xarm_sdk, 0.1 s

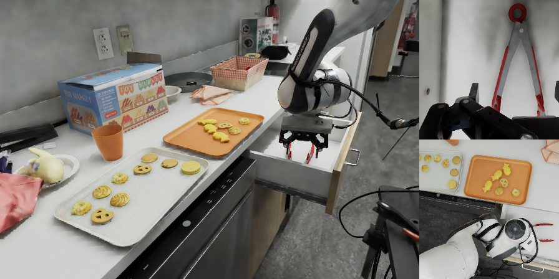R 411 -390 91, -2 -9 -100, 100 1 -2, 88. Camera 373 460 577, 36 -81 -46, -92 -38 -5
arm.set_servo_cartesian([411.3, -390.2, 91.2, -178.8, 5.0, 90.9])
arm.set_gripper_position(848)

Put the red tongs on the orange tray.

arm.set_servo_cartesian([419.5, -398.9, 62.8, -179.9, 5.2, 91.5])
